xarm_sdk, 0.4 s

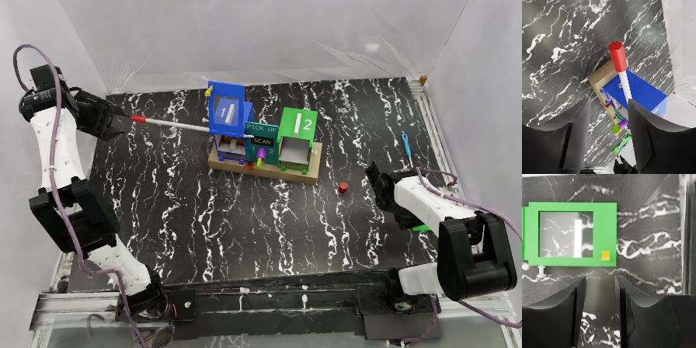R 197 -381 78, 7 -77 -64, -100 -2 -8, 32. L 413 387 250, 60 -15 -79, 69 -40 60, 37. Camera -184 18 967, 51 1 -86, -2 -100 -3
right.set_servo_cartesian([197.3, -381.3, 77.7, -172.7, -50.0, -94.3])
right.set_gripper_position(303)
left.set_servo_cartesian([413.3, 387.5, 250.4, 142.8, -8.0, 65.8])
left.set_gripper_position(355)

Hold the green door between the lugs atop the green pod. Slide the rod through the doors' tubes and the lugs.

right.set_gripper_position(297)
left.set_servo_cartesian([435.8, 389.5, 237.7, 145.2, -2.1, 74.0])
left.set_gripper_position(358)
